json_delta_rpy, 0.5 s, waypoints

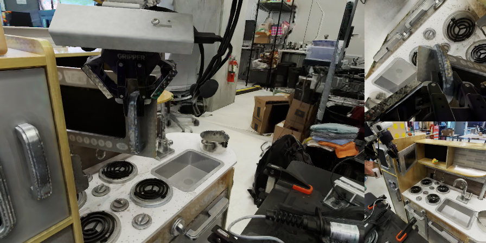R 524 167 352, 25 -22 -94, 70 72 2, 22. Camera 222 402 476, 59 -72 -36, -76 -65 4

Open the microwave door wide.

{"arm": {"position": {"x": -10.6, "y": 15.8, "z": 1.0}, "rotation": {"roll": -0.9, "pitch": 0.3, "yaw": 0.0}, "grip": 0.00}}
